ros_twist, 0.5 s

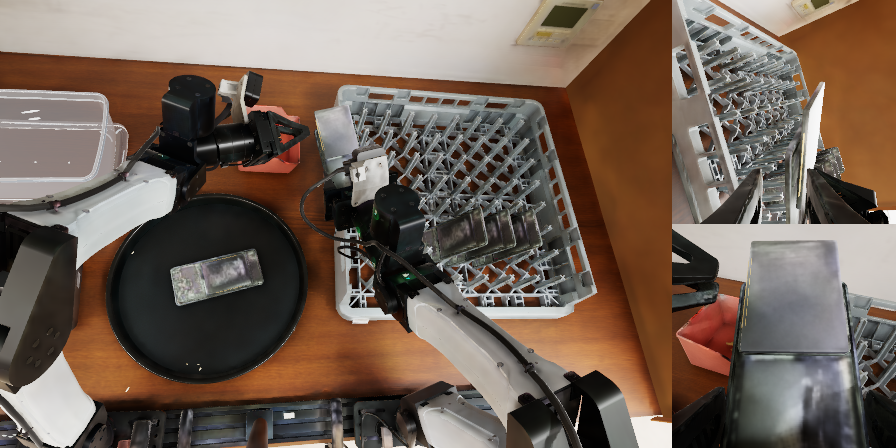R 386 -131 184, 91 24 -34, 27 -96 6, 73. L 443 -46 208, 38 -89 -24, -28 -36 89, 24. Camera 48 -12 760, 39 -15 -91, -3 -99 15

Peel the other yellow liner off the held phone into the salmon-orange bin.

right_twist: {linear: {x: 0.000, y: 0.000, z: 0.000}, angular: {x: 0.00, y: 0.00, z: 0.00}}
right_gripper: {position: 0.054}
left_twist: {linear: {x: 0.000, y: 0.001, z: -0.003}, angular: {x: 0.01, y: 0.01, z: 0.00}}
left_gripper: {position: 0.025}
